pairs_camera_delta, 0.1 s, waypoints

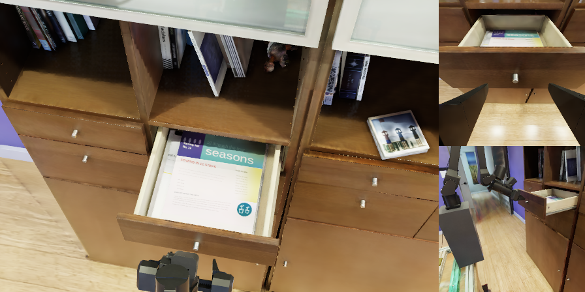R -57 238 1131, 15 -43 89, 99 14 -9, 86. Camera 1059, 0 -52 -85

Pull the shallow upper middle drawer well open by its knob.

done
